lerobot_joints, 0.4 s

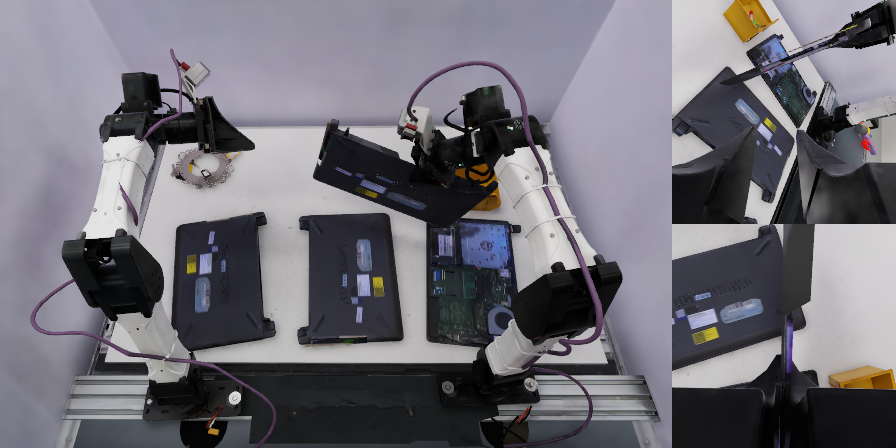R joints 8 93 100 -65 -40 -53, 352 -165 283, 32 70 -63, 94 -33 10, 2. L joints 2 109 111 -48 72 -5, 415 161 335, 26 -94 -23, -59 -34 73, 36. Camera -165 -11 950, 53 0 -85, -4 -100 -3
{"right_j1.pos": 8.1, "right_j2.pos": 92.5, "right_j3.pos": 99.7, "right_j4.pos": -64.6, "right_j5.pos": -40.4, "right_j6.pos": -52.9, "right_grip.pos": 2, "left_j1.pos": 2.1, "left_j2.pos": 109.0, "left_j3.pos": 111.3, "left_j4.pos": -48.5, "left_j5.pos": 72.2, "left_j6.pos": -4.6, "left_grip.pos": 38}

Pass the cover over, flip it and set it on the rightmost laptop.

{"right_j1.pos": -11.3, "right_j2.pos": 91.3, "right_j3.pos": 92.8, "right_j4.pos": -77.2, "right_j5.pos": -54.7, "right_j6.pos": -38.9, "right_grip.pos": 0, "left_j1.pos": 2.2, "left_j2.pos": 108.3, "left_j3.pos": 110.9, "left_j4.pos": -48.6, "left_j5.pos": 71.7, "left_j6.pos": -5.1, "left_grip.pos": 38}
